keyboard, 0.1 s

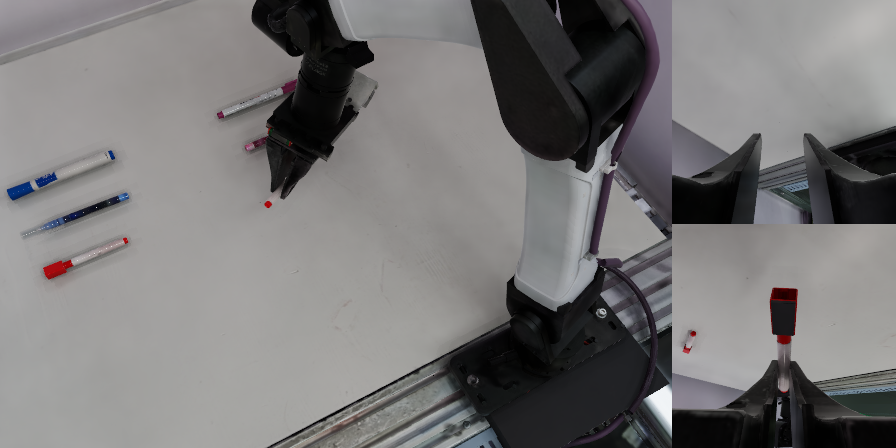R -64 631 427, -24 96 -15, 86 14 -50, 9. L -453 601 151, -6 100 7, 99 7 -16, 34. Camera 718, 0 86 50, 100 0 0

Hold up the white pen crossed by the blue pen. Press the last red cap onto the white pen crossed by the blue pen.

R> a1 f1 w7 i1 e4 l1 x9 L> a3 f3 s1 q1 x1
